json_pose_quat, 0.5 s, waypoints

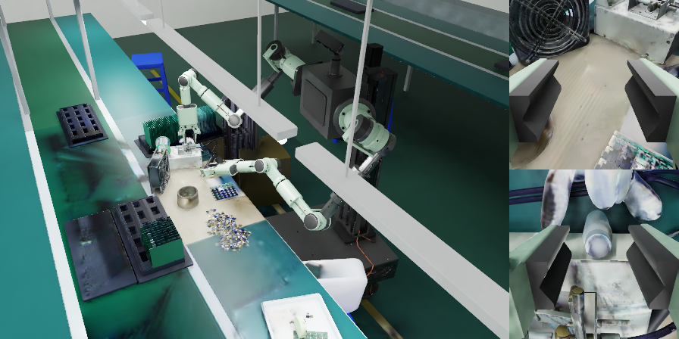R 490 -476 88, 0 0 -100, -99 14 0, 37. L 492 -108 144, 48 -77 -42, -85 -53 0, 44. Camera 867 1535 1282, -28 -78 -56, -94 34 0
{"right": {"position": [0.490, -0.476, 0.088], "rotation": [0.001, 0.654, -0.757, -0.002], "gripper": 0.037}, "left": {"position": [0.492, -0.108, 0.144], "rotation": [0.262, 0.738, -0.406, 0.471], "gripper": 0.044}}

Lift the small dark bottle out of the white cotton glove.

{"right": {"position": [0.490, -0.477, 0.064], "rotation": [0.001, 0.651, -0.759, -0.002], "gripper": 0.039}, "left": {"position": [0.490, -0.109, 0.142], "rotation": [0.260, 0.739, -0.407, 0.470], "gripper": 0.046}}
